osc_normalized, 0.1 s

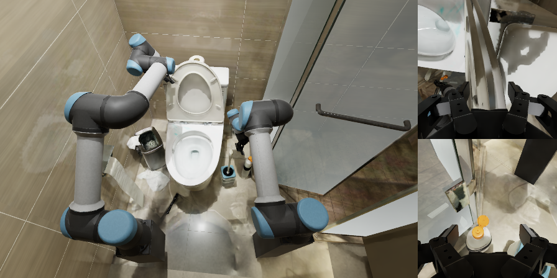R 548 -275 350, -54 -37 -75, -62 78 6, 85. L 832 191 762, 7 -47 -88, 100 4 6, 56. Camera -186 43 1641, 55 -4 -84, -6 -100 0

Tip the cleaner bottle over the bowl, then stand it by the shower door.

[0.000, -0.008, -0.026, -0.008, 0.002, 0.014, -1.00, 0.000, 0.001, -0.013, 0.000, 0.000, 0.000, -0.31]
